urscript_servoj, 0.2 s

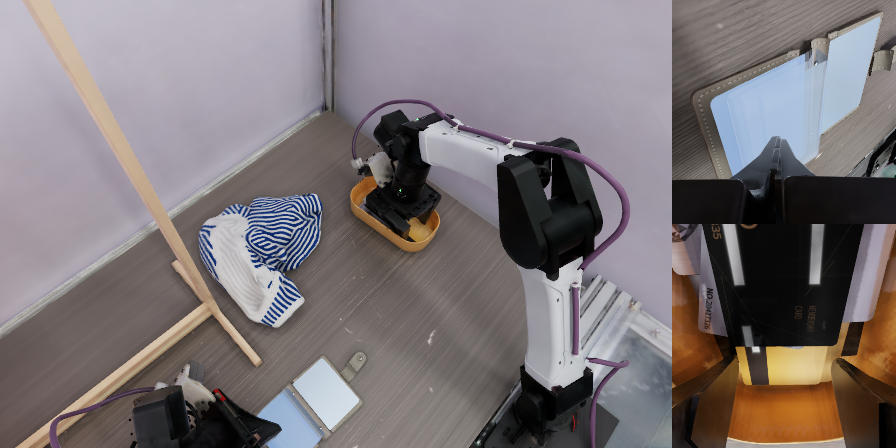R joints -19 123 94 -57 0 -18, 367 -435 22, 6 -1 -100, -1 -100 1, 59. L joints -31 110 63 -14 32 -37, 286 7 31, 7 -67 -74, -7 -75 66, 0. Camera 148 6 759, 38 -39 -84, -71 -70 0
servoj([-0.3233, 2.1517, 1.6350, -0.9895, -0.0039, -0.3092]) # right
rq_move(83) # right
servoj([-0.5339, 1.9256, 1.1066, -0.2472, 0.5639, -0.6431]) # left
rq_move(255) # left

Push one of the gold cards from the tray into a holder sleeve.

servoj([-0.3287, 2.1420, 1.6538, -1.0060, -0.0174, -0.3217]) # right
servoj([-0.5346, 1.9279, 1.0994, -0.2641, 0.5375, -0.6395]) # left
rq_move(254) # left
